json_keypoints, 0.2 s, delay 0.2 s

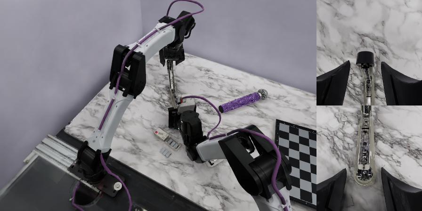R 376 162 18, 77 60 -23, 61 -79 1, 59. L 553 293 115, 43 34 -84, 59 -80 -2, 54. Camera -111 -6 726, 54 29 -79, 47 -88 -1
{"right": {"points": [284.0, 90.7, 45.4, 352.1, 193.3, 17.5, 400.6, 131.0, 18.3]}, "left": {"points": [501.3, 252.0, 215.1, 574.9, 263.1, 114.0, 531.1, 322.4, 115.5]}}

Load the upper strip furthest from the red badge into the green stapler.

{"right": {"points": [281.3, 88.9, 53.3, 350.1, 191.5, 25.7, 398.7, 127.6, 26.5]}, "left": {"points": [496.2, 249.8, 232.3, 572.3, 259.8, 132.9, 528.1, 319.4, 132.8]}}
